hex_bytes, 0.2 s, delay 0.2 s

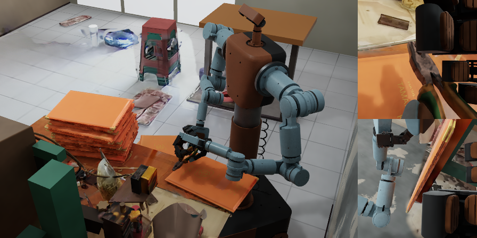R 99 1215 1534, 29 -43 -85, -20 -90 38, 55, tips -74 -69 111, -84 -133 118, -63 -148 116, -14 -82 62, 5 -92 53. L 25 1149 1366, -33 84 -43, -90 -16 40, 29, tips -67 77 103, -79 132 114, -45 113 102, -12 81 59, 8 92 53. Camera 1221, 0 56 83, 100 0 0

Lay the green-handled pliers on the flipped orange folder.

80080080080080080099080080080080080080080080080080080080080080080083069387184D81B768D65800800800800800800800800800800800800800800800
